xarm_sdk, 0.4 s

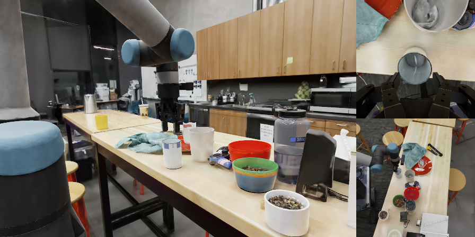R 463 85 143, 0 0 -100, -18 -98 0, 55. Camera -105 -403 291, 77 61 -15, 62 -79 -5
arm.set_servo_cartesian([463.4, 85.0, 142.9, 179.9, 0.2, -10.4])
arm.set_gripper_position(549)

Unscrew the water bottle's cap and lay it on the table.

arm.set_servo_cartesian([464.7, 84.9, 154.0, 179.8, 0.0, -10.4])
arm.set_gripper_position(847)
